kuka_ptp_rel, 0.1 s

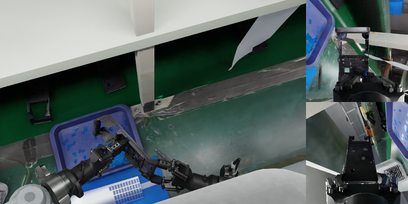R joints -41 22 -75 113 139 3 -59, 213 -22 219, 54 84 9, -30 29 -91, 77. L joints 1 -16 81 -128 -146 -1 5, 296 13 234, 38 -83 -41, 33 -29 90, 11. Camera 117 -10 1092, 30 -9 -95, -30 -95 0

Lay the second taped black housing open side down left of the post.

R: GRIP(55.4)
L: PTP_REL {A1 -0.07, A2 0.63, A3 0.02, A4 -0.25, A5 0.15, A6 0.37, A7 0.01}
L: GRIP(12.4)
